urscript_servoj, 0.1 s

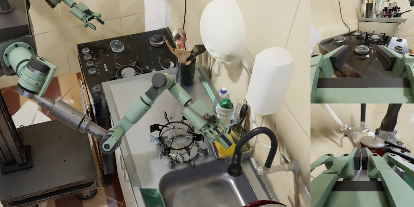R joints 142 -47 -87 -78 -23 89 43, 654 -853 257, 41 -88 -25, -90 -43 3, 3. L joints 107 38 -56 -98 -16 -30 -21, 396 387 -36, 55 -79 -26, -82 -57 -1, 60. Camera 147 -1614 1430, 20 65 -74, 96 -29 0
servoj([2.4705, -0.8226, -1.5124, -1.3659, -0.3985, 1.5534, 0.7492]) # right
rq_move(244) # right
servoj([1.8735, 0.6662, -0.9840, -1.7098, -0.2812, -0.5303, -0.3582]) # left
rq_move(54) # left

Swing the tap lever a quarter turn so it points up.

servoj([2.5273, -0.8221, -1.5682, -1.2182, -0.4870, 1.4815, 0.8488]) # right
rq_move(239) # right
rq_move(50) # left
